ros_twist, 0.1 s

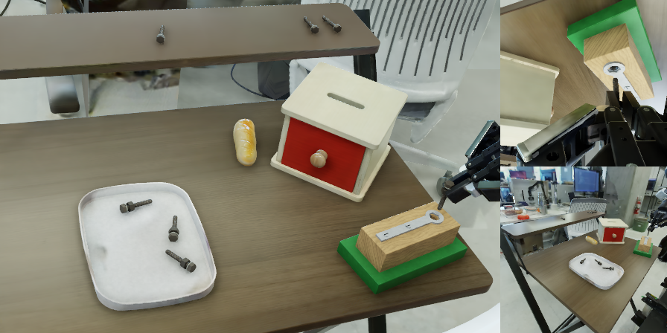R 547 -258 107, 9 64 -77, -99 14 0, 13. Camera -97 213 690, 74 -22 -63, -17 -98 15

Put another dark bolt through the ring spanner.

twist: {linear: {x: 0.002, y: 0.004, z: -0.027}, angular: {x: 0.00, y: 0.00, z: 0.00}}
gripper: {position: 0.000}
